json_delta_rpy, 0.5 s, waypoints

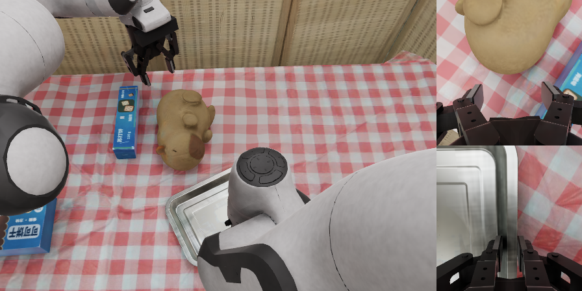R 364 -63 39, -2 -1 -100, -86 -52 2, 16. L 740 167 136, -18 -15 -97, -66 75 1, 62. Camera 152 -11 775, 52 2 -85, 5 -100 0

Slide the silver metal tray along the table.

{"right": {"position": {"x": -10.9, "y": 9.8, "z": -4.1}, "rotation": {"roll": 0.4, "pitch": -1.5, "yaw": -5.8}, "grip": 0.50}, "left": {"rotation": {"roll": -0.1, "pitch": 0.0, "yaw": 0.0}}}
